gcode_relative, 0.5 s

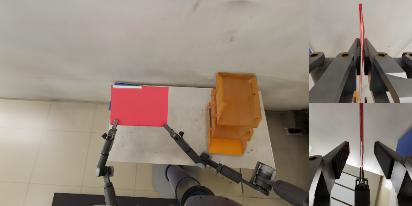R 400 172 225, 67 71 24, 32 2 -95, 42. L 408 473 230, 90 -30 32, -33 0 94, 4. Camera 265 226 1119, 29 2 -96, 4 -100 0

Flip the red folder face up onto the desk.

T1 G91 G1 X9.3 Y10.7 Z3.0 A0.0 B0.0 C0.0 S0.0
T2 G91 G1 X-0.4 Y1.0 Z0.4 A0.0 B0.0 C0.1 S0.0
